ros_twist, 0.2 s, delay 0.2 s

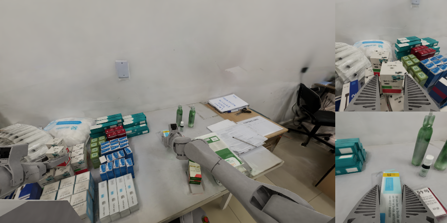R 438 4 22, 81 17 -56, 20 -98 0, 64. L 163 483 142, 85 6 -52, 7 -100 0, 67. Base. Camera -237 25 613, 86 -2 -51, -1 -100 2

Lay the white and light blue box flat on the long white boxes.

right_twist: {linear: {x: 0.002, y: 0.003, z: 0.003}, angular: {x: 0.01, y: -0.02, z: 0.00}}
right_gripper: {position: 0.055}
left_twist: {linear: {x: -0.055, y: 0.010, z: 0.078}, angular: {x: 0.02, y: -0.02, z: 0.01}}
left_gripper: {position: 0.080}
cmd_vel: {linear: {x: 0.000, y: 0.000}, angular: {z: 0.00}}
